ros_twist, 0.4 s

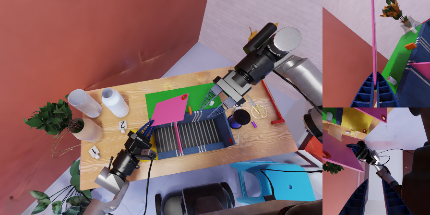R 354 -25 388, -41 78 -47, -87 -49 -5, 29. L 390 175 258, 72 -69 5, -44 -51 -74, 5. Camera 199 138 895, 37 -2 -93, -19 -98 -5

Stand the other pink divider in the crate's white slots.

right_twist: {linear: {x: 0.000, y: 0.000, z: 0.000}, angular: {x: 0.00, y: 0.00, z: 0.00}}
right_gripper: {position: 0.030}
left_twist: {linear: {x: -0.025, y: -0.003, z: 0.011}, angular: {x: -0.16, y: 0.07, z: -0.04}}
left_gripper: {position: 0.000}
